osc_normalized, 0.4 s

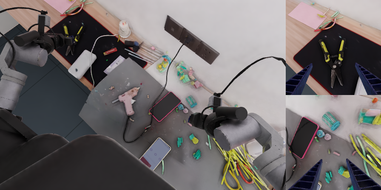R 400 -123 79, 19 30 -94, 35 -91 -22, 58. L 370 630 95, 68 40 -62, 50 -86 0, 103. Camera 158 -19 847, 25 18 -95, 59 -81 0

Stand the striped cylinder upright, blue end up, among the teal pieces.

[0.118, 0.052, -0.014, 0.118, 0.174, -0.662, -0.12, 0.000, 0.000, 0.000, 0.000, 0.000, 0.000, -1.00]
